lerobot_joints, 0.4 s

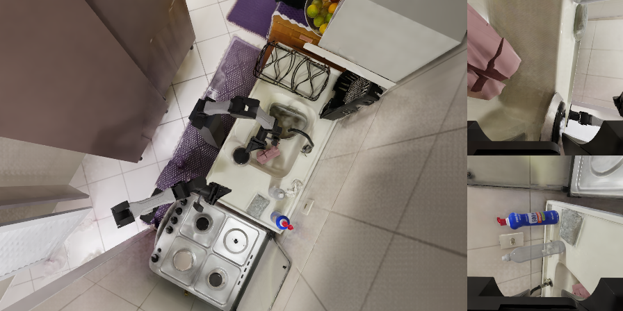R joints 51 85 55 -3 40 113, 340 -18 273, 91 8 -41, -41 -4 -91, 47. L joints 13 137 82 -58 67 22, 333 229 78, 5 -93 -36, 5 -36 93, 55. Camera 345 42 1466, -5 9 -99, 89 46 0
{"right_j1.pos": 50.6, "right_j2.pos": 84.8, "right_j3.pos": 55.3, "right_j4.pos": -3.4, "right_j5.pos": 40.4, "right_j6.pos": 112.6, "right_grip.pos": 63, "left_j1.pos": 12.5, "left_j2.pos": 136.7, "left_j3.pos": 82.5, "left_j4.pos": -57.9, "left_j5.pos": 67.0, "left_j6.pos": 22.2, "left_grip.pos": 74}

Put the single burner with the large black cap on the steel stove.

{"right_j1.pos": 50.6, "right_j2.pos": 84.8, "right_j3.pos": 55.3, "right_j4.pos": -3.4, "right_j5.pos": 40.4, "right_j6.pos": 112.6, "right_grip.pos": 66, "left_j1.pos": 10.9, "left_j2.pos": 133.2, "left_j3.pos": 79.8, "left_j4.pos": -53.2, "left_j5.pos": 67.7, "left_j6.pos": 18.2, "left_grip.pos": 73}
